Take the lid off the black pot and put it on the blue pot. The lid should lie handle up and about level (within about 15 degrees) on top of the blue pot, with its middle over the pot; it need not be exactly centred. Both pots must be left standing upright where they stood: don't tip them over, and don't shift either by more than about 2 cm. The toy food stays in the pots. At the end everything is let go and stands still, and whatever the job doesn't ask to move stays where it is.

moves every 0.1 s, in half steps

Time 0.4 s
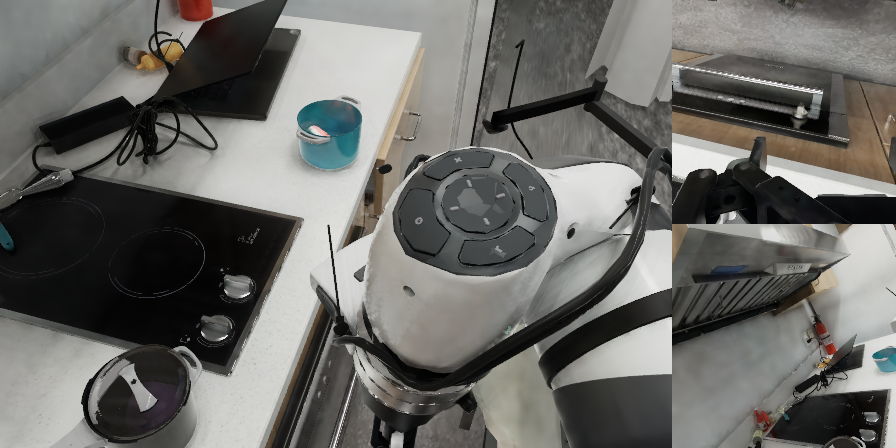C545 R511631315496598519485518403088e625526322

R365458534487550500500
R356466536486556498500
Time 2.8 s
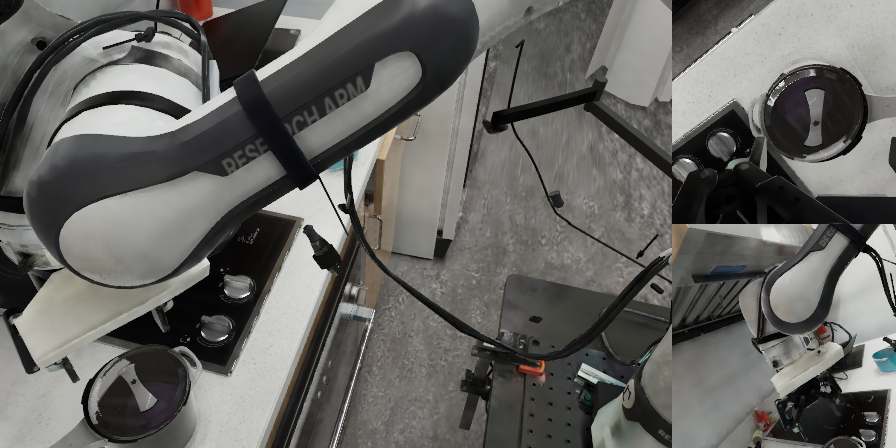C545 R447627329500600500422500437088e563531340

hold
hold
hold
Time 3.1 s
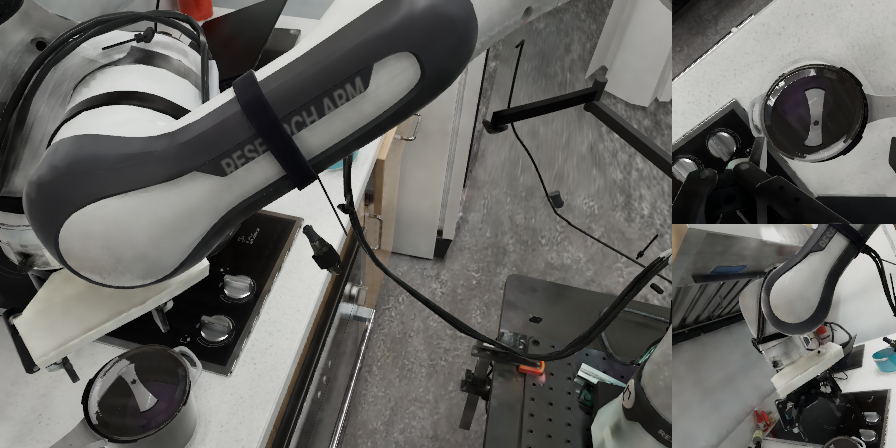C545 R447627329501600500422500437088e563532340

R498514501503500498460
R491528502502500493460
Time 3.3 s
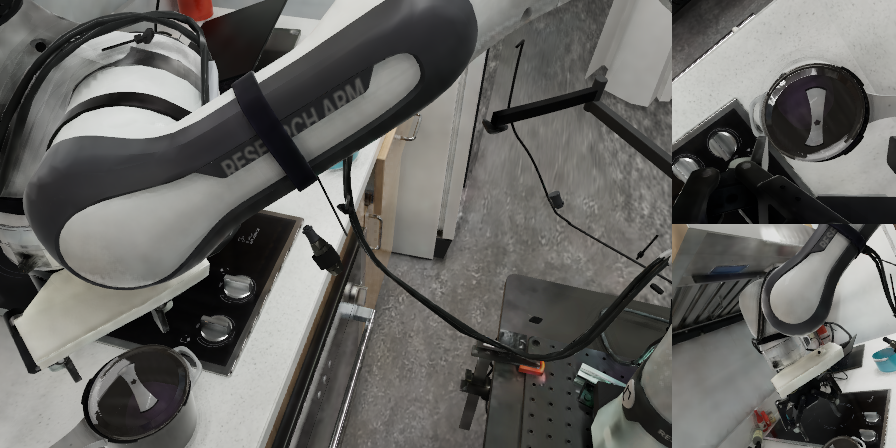C545 R447628330501600500422501437081e563532340

R491546502506500488460
R490554500505500484460
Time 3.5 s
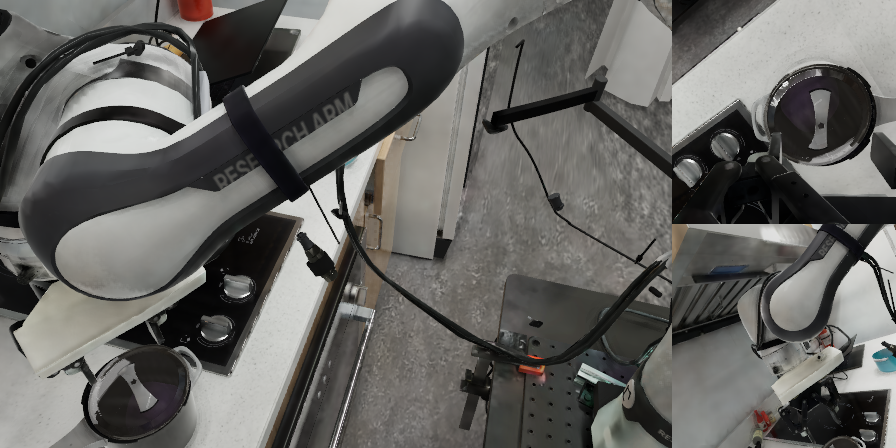C545 R447631330504600502422505437063e560533340

R489546499505500486469
R489540499503500490478
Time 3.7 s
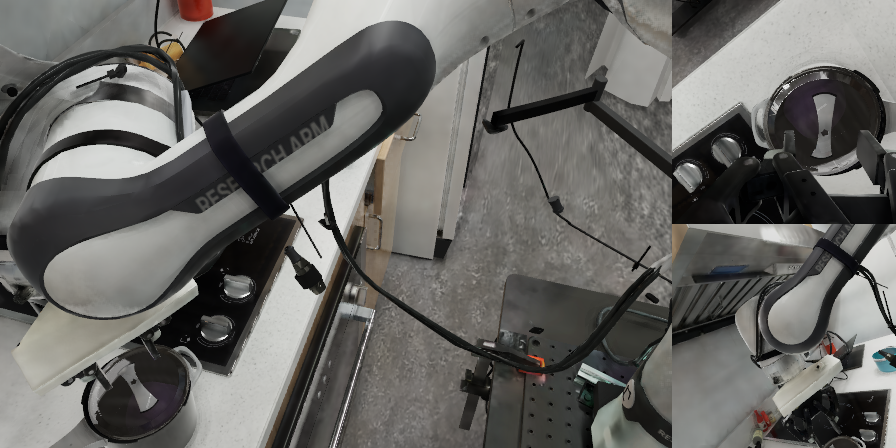C545 R447635330508600504423509437044e557535340

R492532499502500493487
R496526501
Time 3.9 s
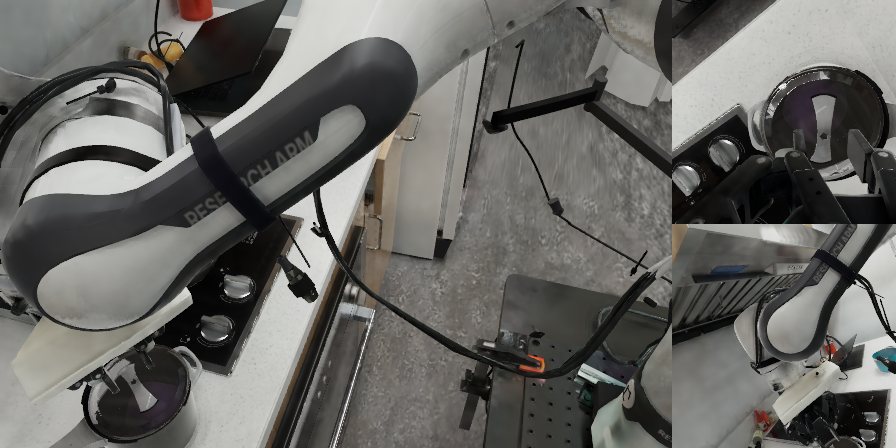C545 R447637330510599504423510437036e555537341

R497516500
R497514500
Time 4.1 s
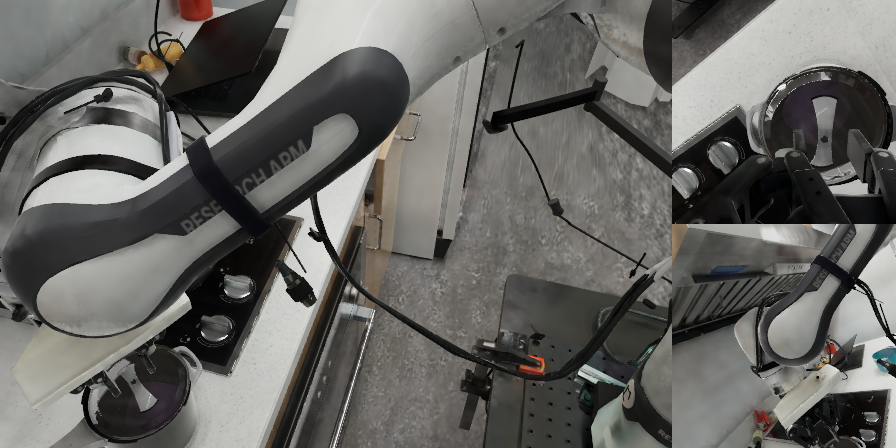C545 R447639330511599505423511437036e554537341

R499514498
R500516500
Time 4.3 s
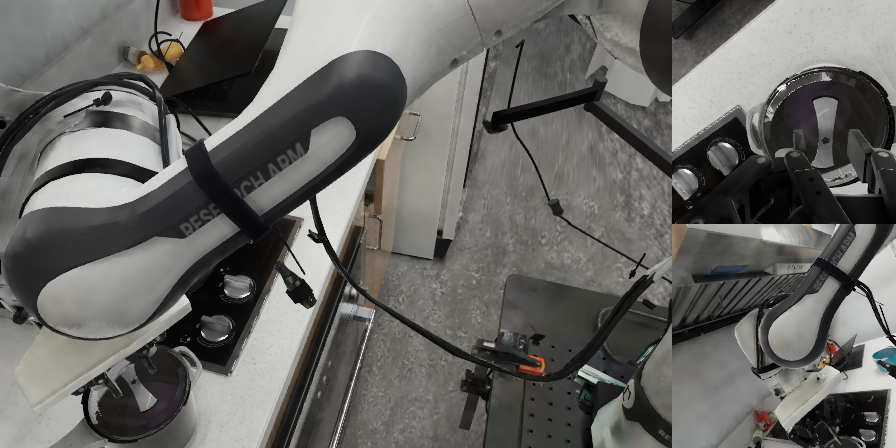C545 R447640330511599505423512437036e553538341

R499514498
R499516498
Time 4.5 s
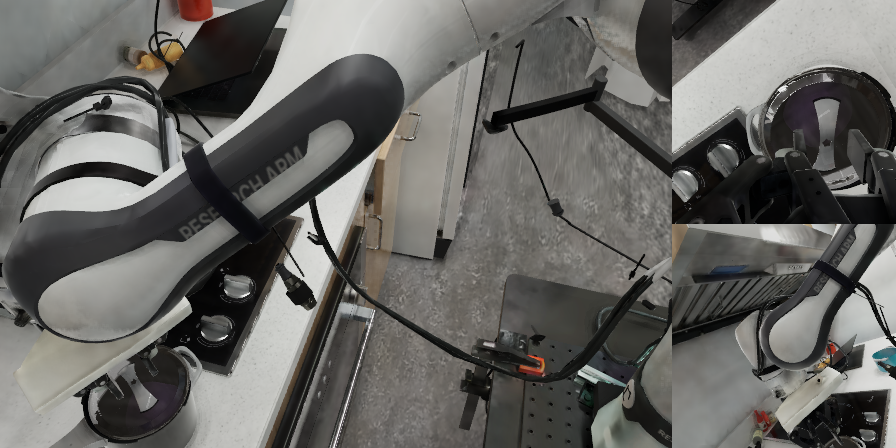C545 R447640330512599505423512437036e553538341

R499518498
R499514498
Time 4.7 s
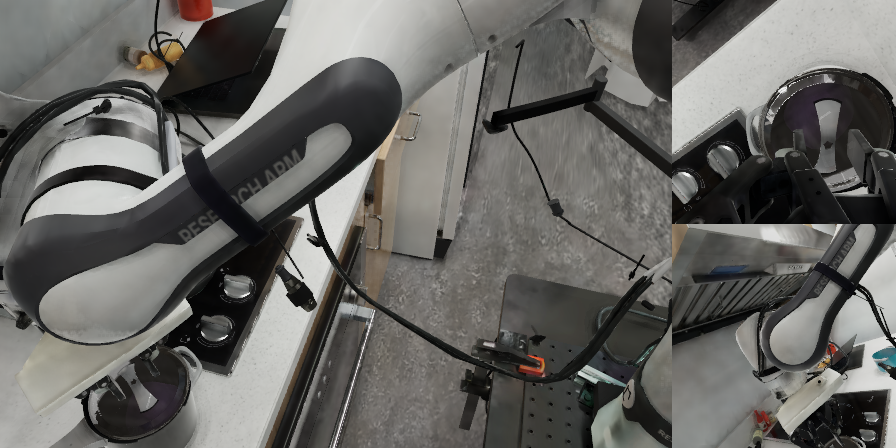C545 R447641330512599505423512437036e553538341

R497510500
R496508498
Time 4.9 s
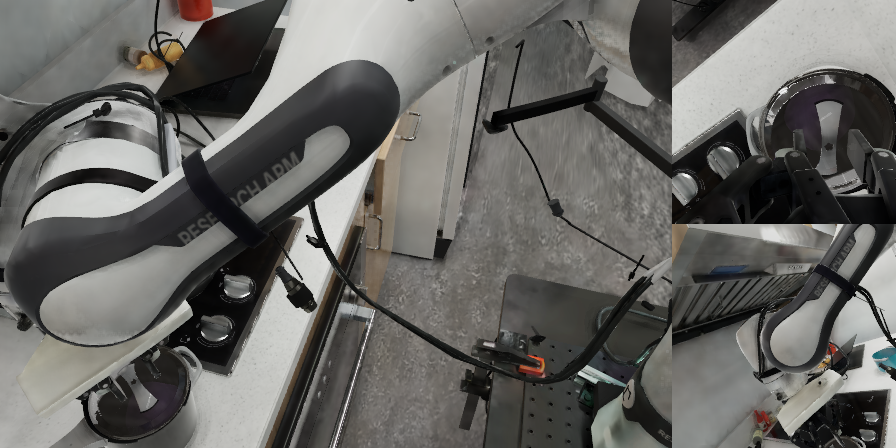C545 R447642330512599505423513437036e553538341

R496506498
R496506498
R496506498
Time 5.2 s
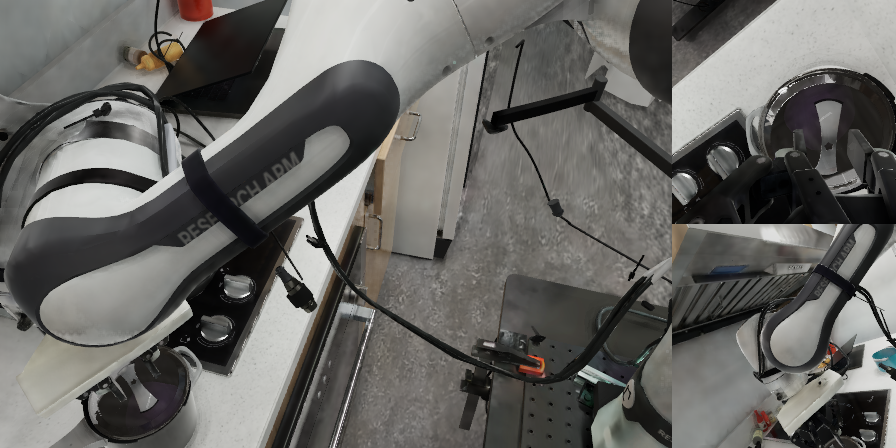C545 R447642330512599505423512437036e553538341

R496506498
R499506498
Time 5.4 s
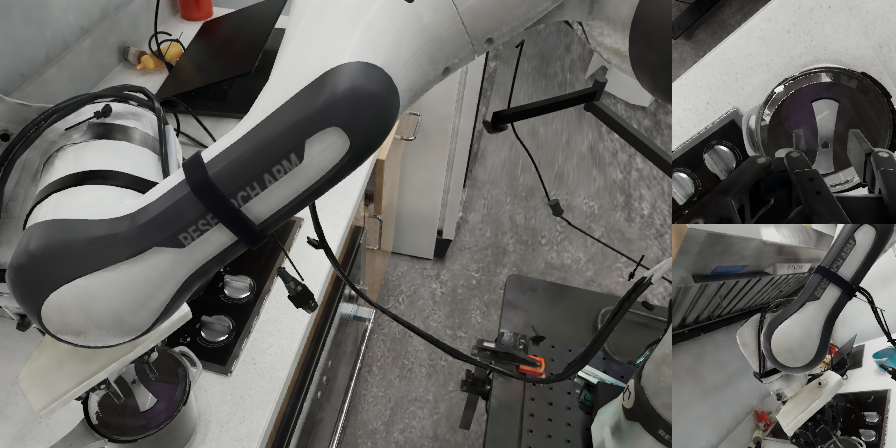C545 R446642330511599504423511437036e553538341

R502504499
hold
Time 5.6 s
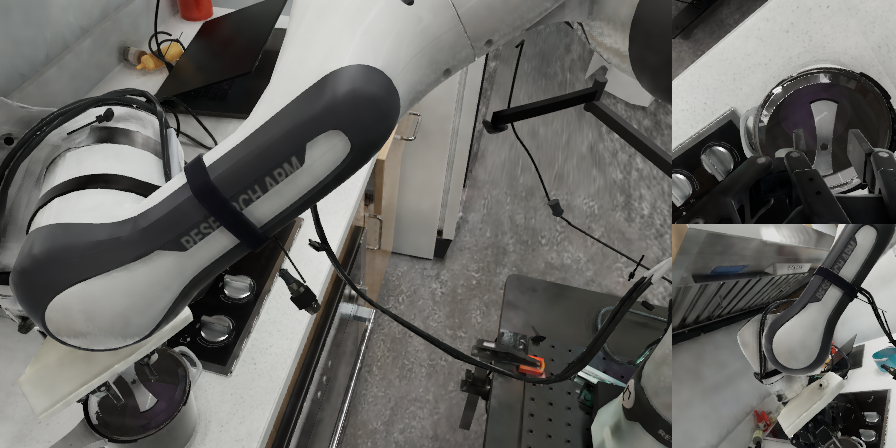C545 R446643330511599504423511437036e553538341

hold
R503496500
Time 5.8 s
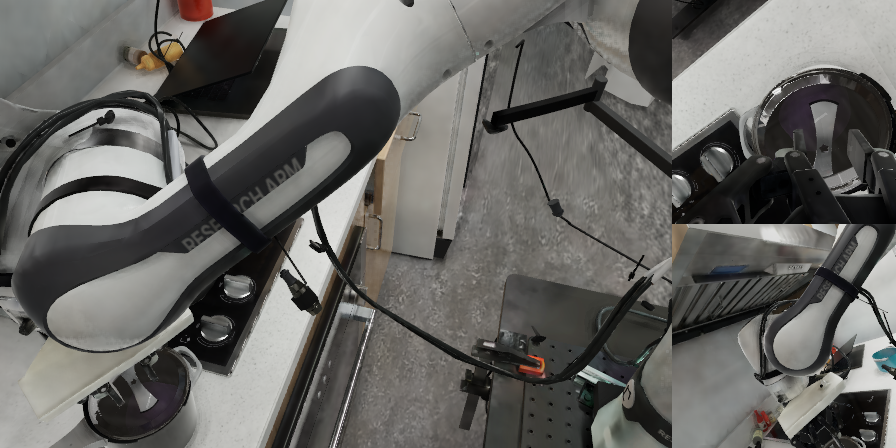C545 R446643330511599504423511437036e553538341

R503496500
R503496500
R504496502500500500464
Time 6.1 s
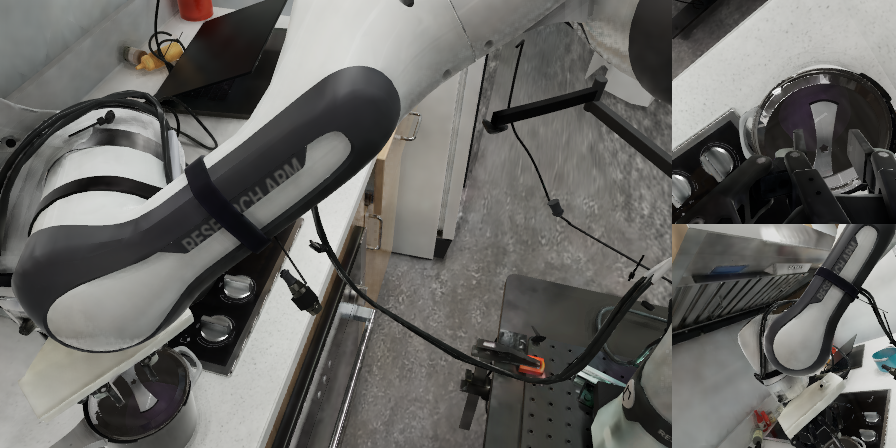C545 R446643330511599504423511437035e553538341

R503496500500500500464
R503496500500500500467
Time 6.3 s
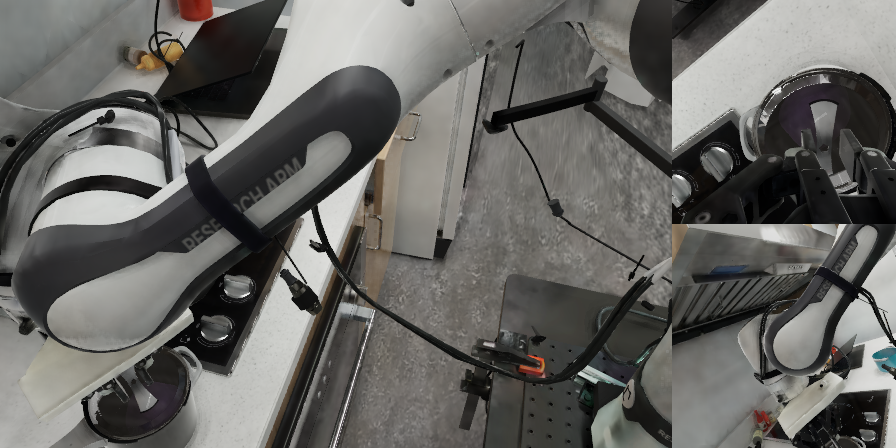C545 R446643330510599504423511437020e553538341

R503496500499500498476
R503498500499500498485
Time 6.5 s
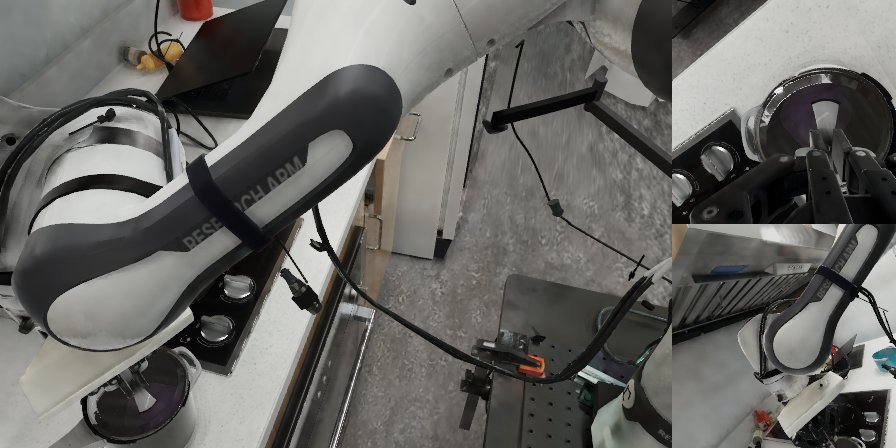C545 R446642330510599504423511437012e553538341

R503500500499500498489
R503500500499500498489
R503500500499500498489
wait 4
R500484500
R499472498
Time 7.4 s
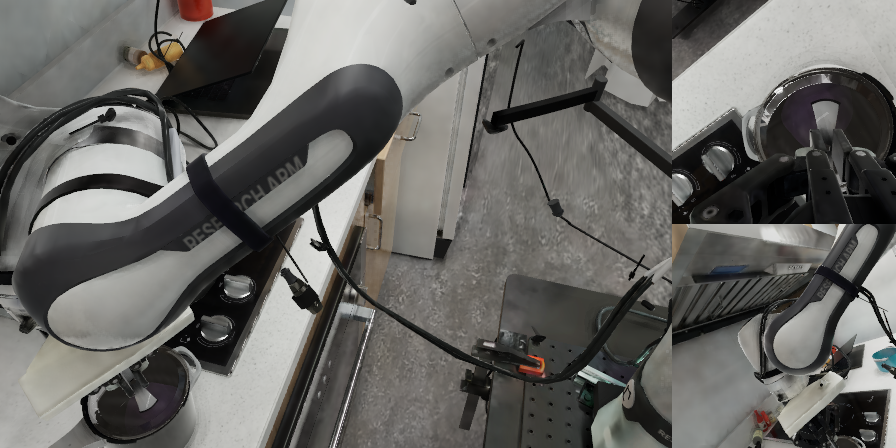C545 R447642330510599505423511437012e553538341

R499444506
R497422510
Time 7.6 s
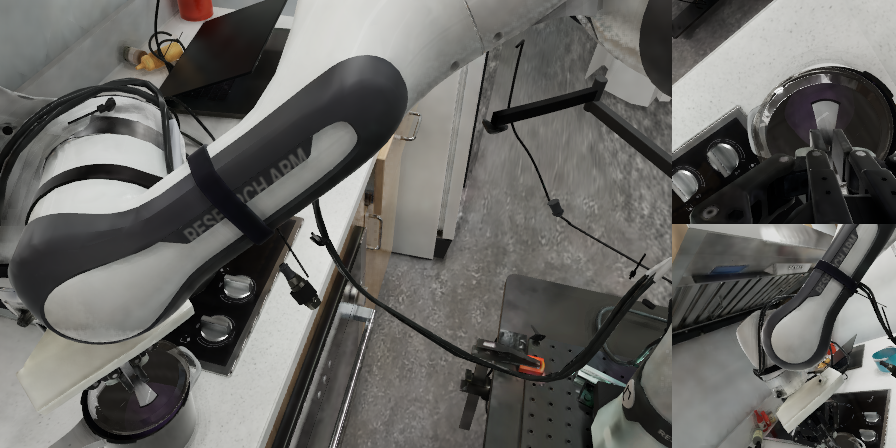C545 R447639331511599505422512438012e554537341

R510414545
R523416578
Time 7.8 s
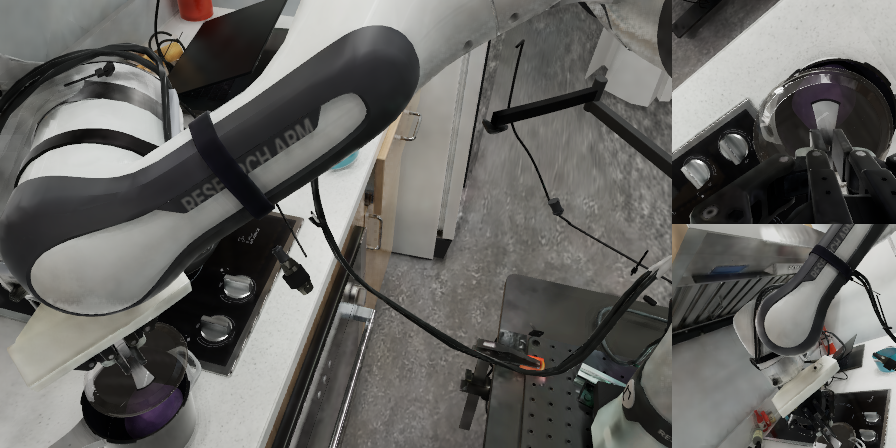C545 R448633334511599505422512438012e556536341

R539436612
R549454632496496501490
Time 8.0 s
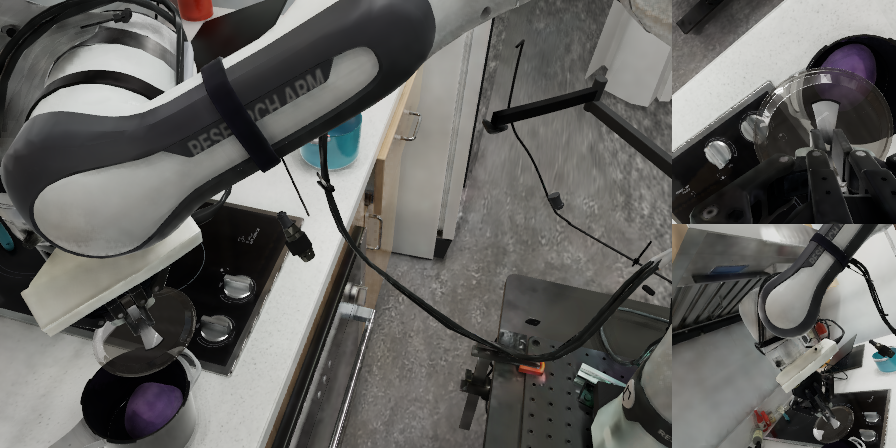C545 R450627343510599505422511439012e560534342

R559474639495496504490
R565484639495496504490
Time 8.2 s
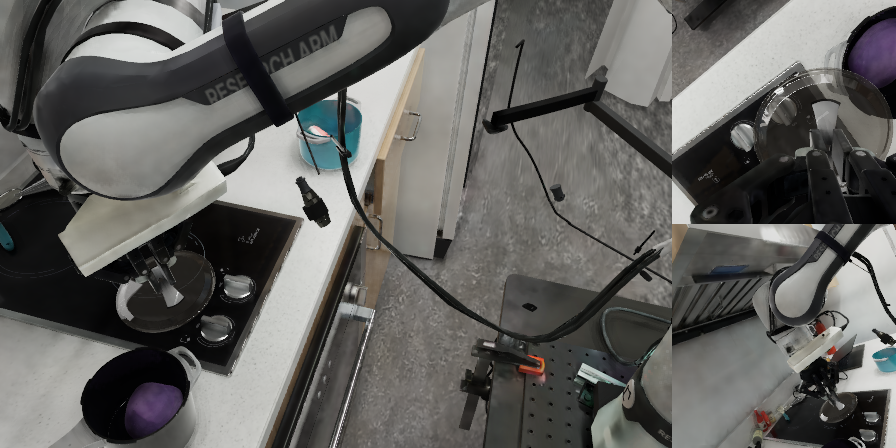C545 R454625355511599504422511439012e564532344

R564490635495496506490
R560494633496494508490
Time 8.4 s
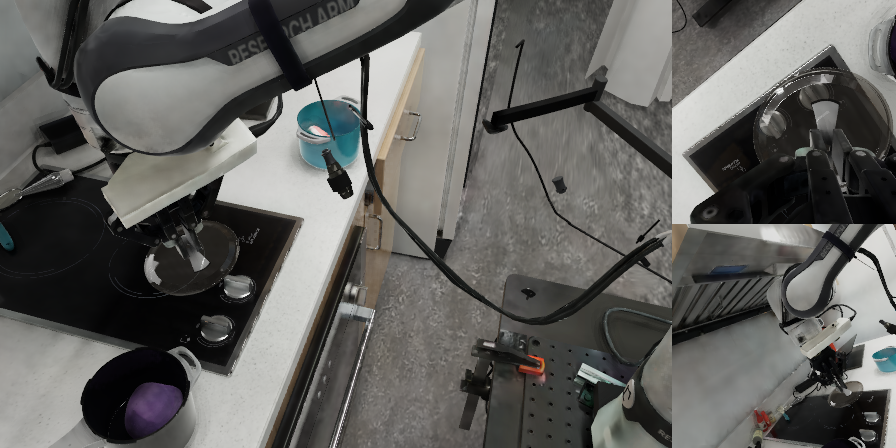C545 R459624366511599503422510439012e568530345

R557498633496494511490
R556500634496494511490
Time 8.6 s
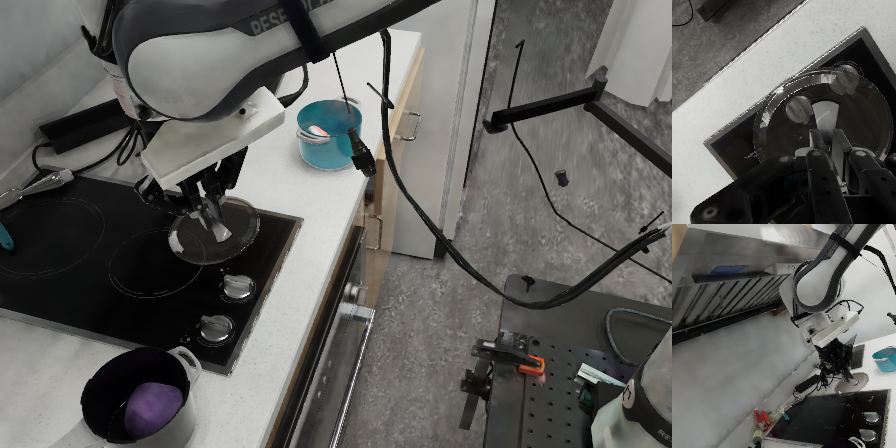C545 R464624377509600503422509439012e571529346

R551500635496496511490
R550500636496496511490
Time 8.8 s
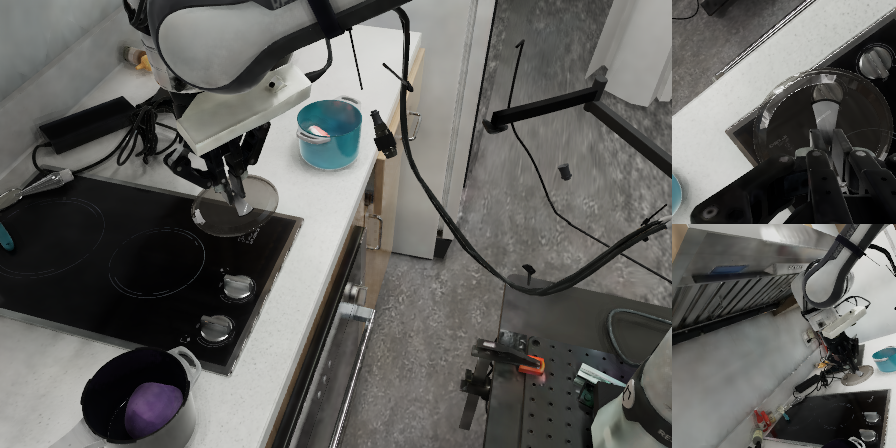C545 R469624388508600502421507439012e574528347

R547502636497494512490
R545502637499494511490
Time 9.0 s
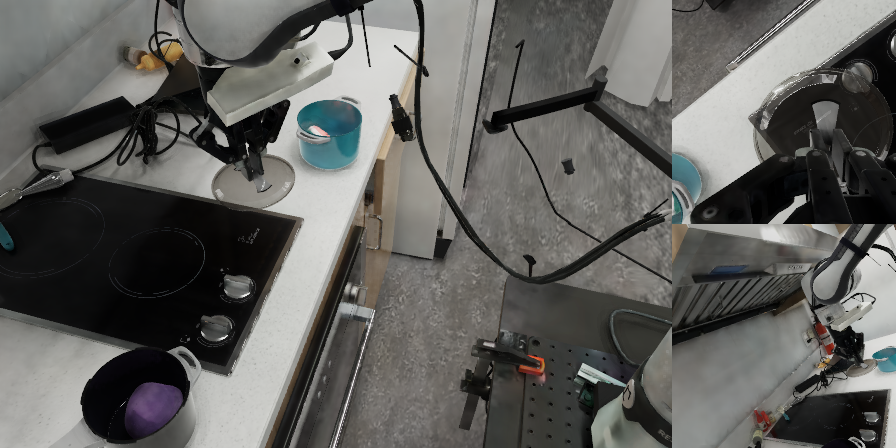C545 R474624399506600501421505439012e575527349

R545504637499494511490
R544504638497494510490
